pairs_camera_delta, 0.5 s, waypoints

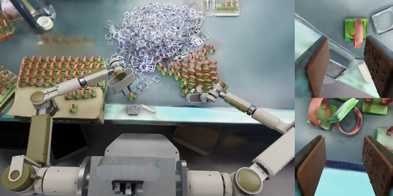R 293 -6 1293, -2 -3 100, 100 -7 2, 36. L -127 -38 1292, 11 45 89, 80 -57 19, 36. Camera 1313, 0 -32 -95

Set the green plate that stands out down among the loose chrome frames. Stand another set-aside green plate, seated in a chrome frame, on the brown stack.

R: position x=+77 y=+4 z=-2 rotation rx=+0.1 ry=+1.9 rz=+6.0 grip=+1 | L: position x=+18 y=-3 z=+12 rotation rx=-0.1 ry=-0.5 rz=-1.4 grip=+1
